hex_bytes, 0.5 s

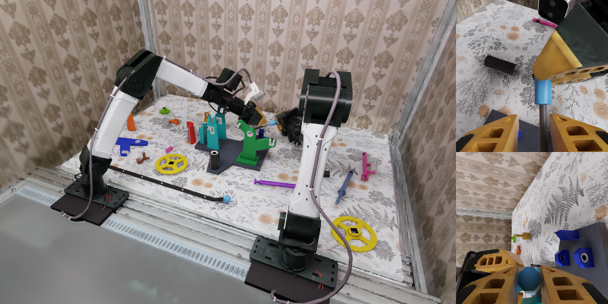R 183 470 856, -43 30 85, 34 93 -15, 16. L 128 471 869, 88 46 -10, -3 -16 -99, 25. Camera 598, 0 58 82, 100 0 0

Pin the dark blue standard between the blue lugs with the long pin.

800800800800800800FFF7FC7FA7E4800803801BCD
